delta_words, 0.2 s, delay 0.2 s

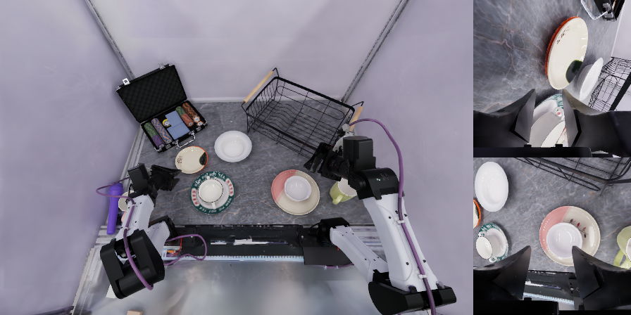R 261 633 317, -17 73 66, 92 36 -15, 64. L -287 788 361, 15 67 73, 33 -73 60, 39. Camera 851, -2 87 49, 100 3 0

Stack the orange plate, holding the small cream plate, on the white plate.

R right 10 down 6 near 11 tipnear 2 ccw 2 tipleft 2 open 1 L right 0 close 1
